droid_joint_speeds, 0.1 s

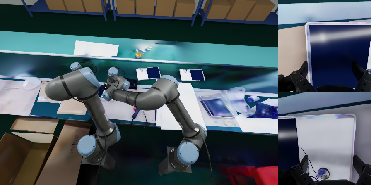R joints -34 -135 -76 -47 96 61, 521 290 23, 2 22 -98, -9 -97 -22, 88. L joints -56 -114 -107 -57 80 39, 538 452 27, -2 -23 -97, -9 -97 23, 87. Camera -186 -10 1079, 57 2 -82, 7 -100 2

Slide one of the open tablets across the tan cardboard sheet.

[0.06, -0.04, 0.08, -0.04, -0.02, 0.09, 0.00, 0.05, -0.04, 0.08, -0.09, 0.03, 0.10, 0.00]
